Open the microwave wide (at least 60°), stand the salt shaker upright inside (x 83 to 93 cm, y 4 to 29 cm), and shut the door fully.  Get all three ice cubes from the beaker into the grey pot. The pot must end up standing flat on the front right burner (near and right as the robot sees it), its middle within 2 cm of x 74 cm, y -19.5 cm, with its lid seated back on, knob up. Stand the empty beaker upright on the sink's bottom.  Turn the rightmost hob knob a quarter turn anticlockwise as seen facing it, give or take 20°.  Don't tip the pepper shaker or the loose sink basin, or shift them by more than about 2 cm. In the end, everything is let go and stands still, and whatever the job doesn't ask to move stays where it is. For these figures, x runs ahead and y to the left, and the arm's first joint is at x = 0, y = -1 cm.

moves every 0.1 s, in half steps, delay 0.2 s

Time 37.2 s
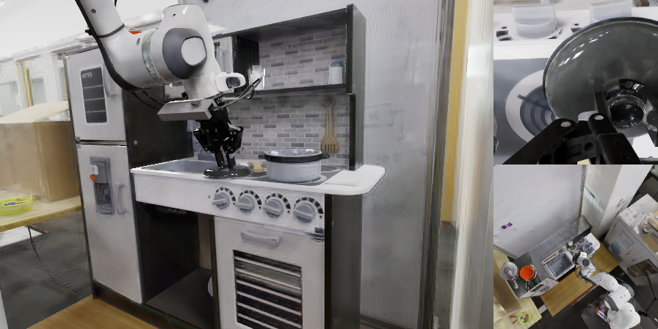C510 R488531434520594528418500557031e425407335

hold
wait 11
R499498497498498499540
R499498497498498499540
R499498497498498499540
R499498497500500500537
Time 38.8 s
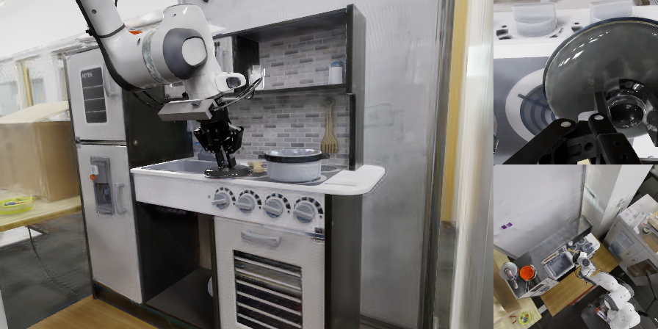C510 R488531434520594528418500557039e425407335

R498482493500500500528
R496466488500500500520
R494432483503498499511
R492402476503496499500
R503374482510488495500
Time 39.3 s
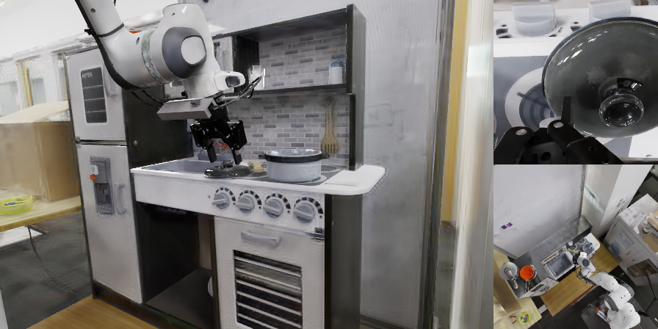C510 R488529434520594528418500557077e424405333

R512358490517482494500
R526358499525474490500
R536364507529470490500
R545368517535468487500
R551370523538468484500
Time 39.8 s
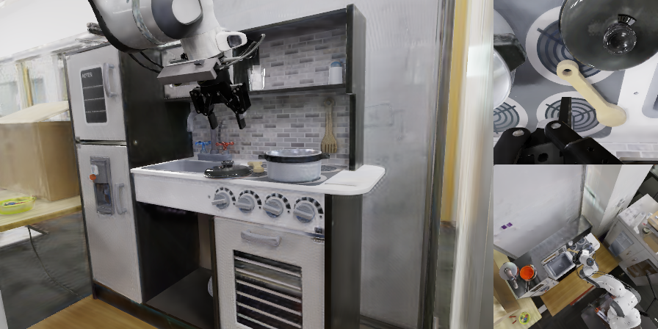C510 R492505435521589540413499549077e420398323

R555370531537470482500
R558368539537470482500
R555374548531474486500
R551382557528480489500
R540412560521486495500
